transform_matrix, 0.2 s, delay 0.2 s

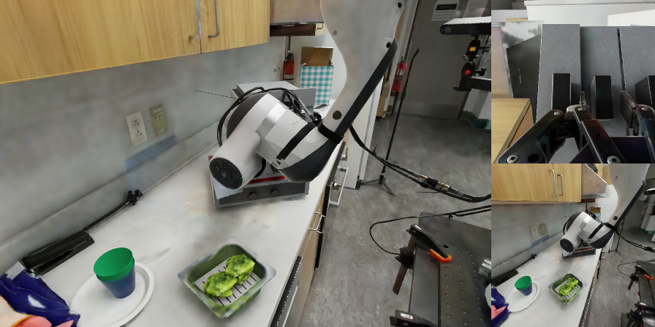R 584 -109 314, 23 -97 0, 0 0 -100, 38. Camera 241 512 545, 53 -70 -47, -80 -59 -3
matrix: -0.974 0.001 0.227 0.584 -0.227 0.005 -0.974 -0.109 -0.002 -1.000 -0.004 0.314; gripper: 0.038

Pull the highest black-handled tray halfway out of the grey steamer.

matrix: -0.975 0.001 0.221 0.586 -0.221 0.001 -0.975 -0.109 -0.001 -1.000 -0.001 0.312
